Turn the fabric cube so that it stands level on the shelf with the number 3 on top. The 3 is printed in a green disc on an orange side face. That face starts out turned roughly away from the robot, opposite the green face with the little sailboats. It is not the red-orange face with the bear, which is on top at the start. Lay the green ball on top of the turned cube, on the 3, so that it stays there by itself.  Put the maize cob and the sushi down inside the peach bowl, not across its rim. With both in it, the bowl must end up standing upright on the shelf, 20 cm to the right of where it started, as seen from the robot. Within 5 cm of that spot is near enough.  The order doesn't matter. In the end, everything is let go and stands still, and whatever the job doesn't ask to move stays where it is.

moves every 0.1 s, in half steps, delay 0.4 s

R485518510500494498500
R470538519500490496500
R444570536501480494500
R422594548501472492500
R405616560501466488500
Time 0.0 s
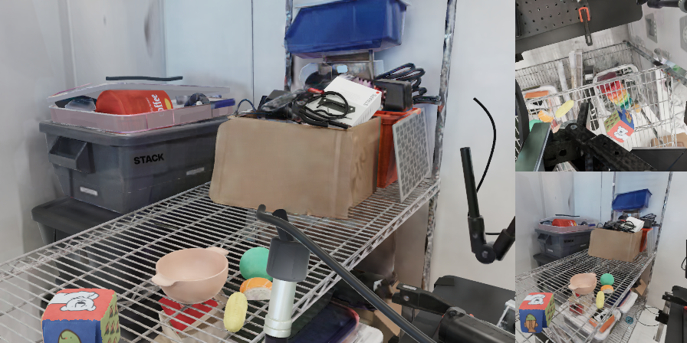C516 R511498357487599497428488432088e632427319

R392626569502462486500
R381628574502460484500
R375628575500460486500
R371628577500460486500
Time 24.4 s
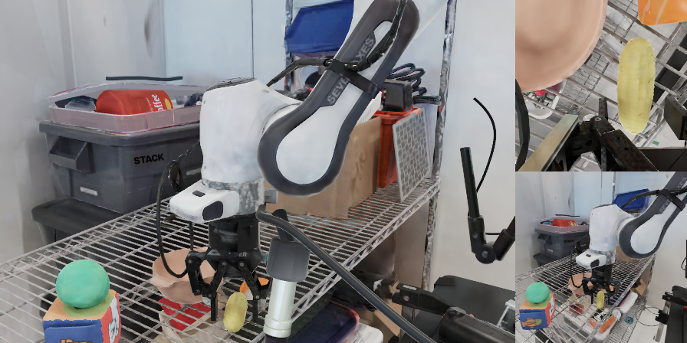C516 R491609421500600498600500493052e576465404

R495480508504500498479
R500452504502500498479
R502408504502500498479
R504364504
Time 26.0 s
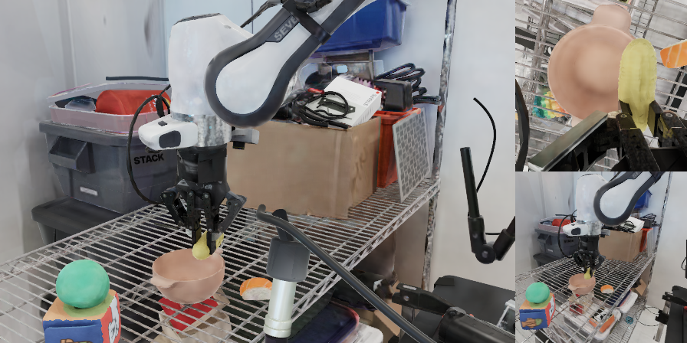C516 R478590439499600503595502470021e573461400

R503492494494502495490
R505494492494502495490
R503496492494502497490
R503496494
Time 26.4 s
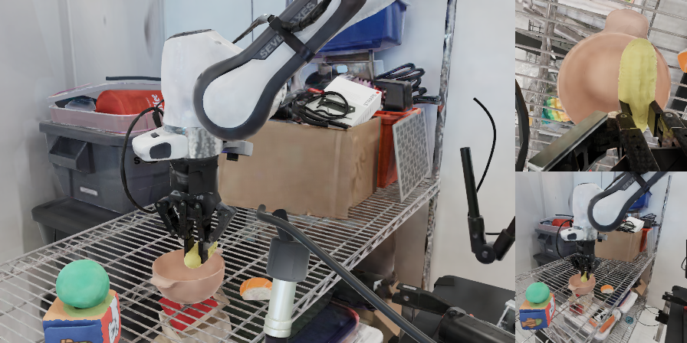C516 R475594441499600502594502466021e570467401

R502498498
hold
hold
hold
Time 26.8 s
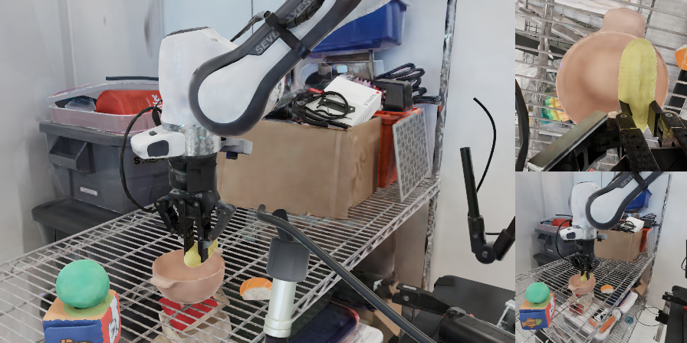C516 R475593441500600501593500464021e570467401

hold
hold
R492518501
R482538500
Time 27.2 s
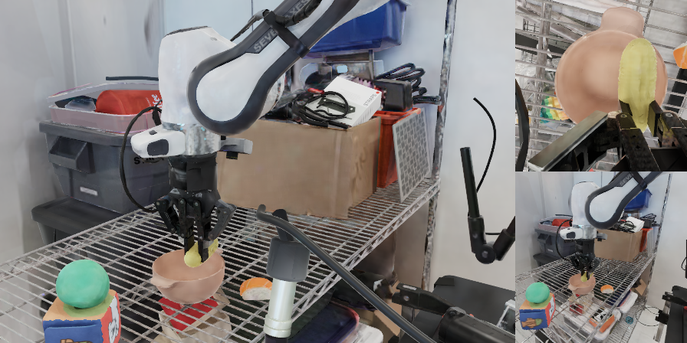C516 R475593441501600500593499464021e570467401

R480562502
R479582506
R483580508
R483568512
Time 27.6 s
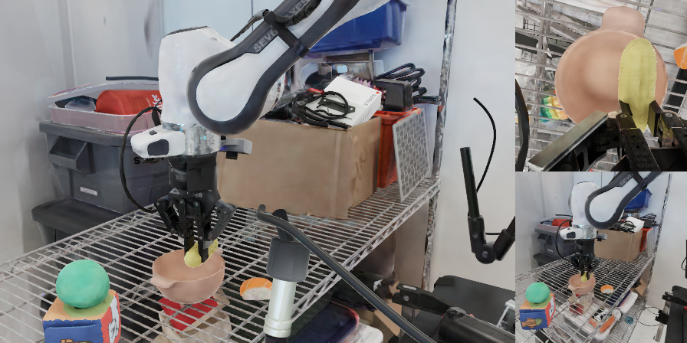C516 R475594440501600500593499464021e569468401

R482544514506498503522
R484524516508498503522
R486512517508498503522
R488508515508498503515
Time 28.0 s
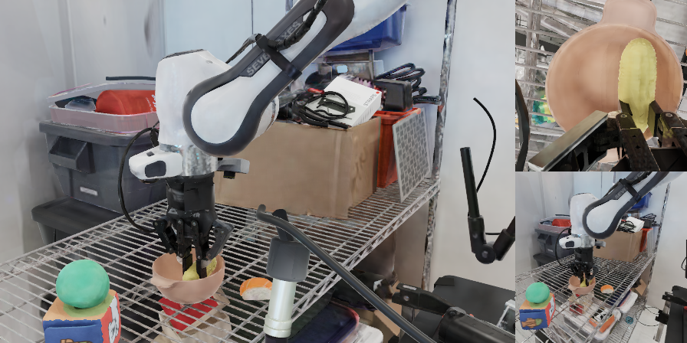C516 R474603439502600497593497464021e567473403

R491484513508498503505
R493462511508498503500
R505436509506510503500
R517414506506522501500
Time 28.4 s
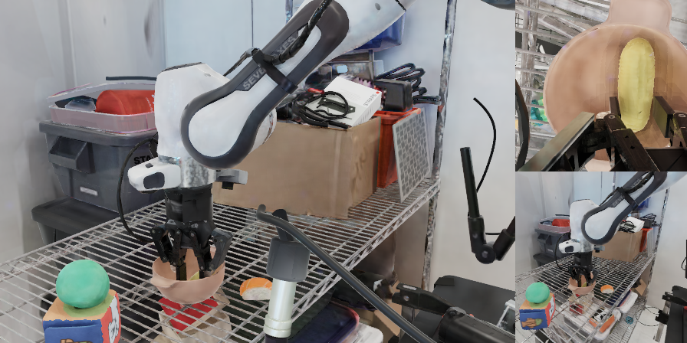C516 R473606440502600496593497464040e566477403

R540422500504544500500
R563440493500560498500
R580460487498570498500
R584476485498574498500
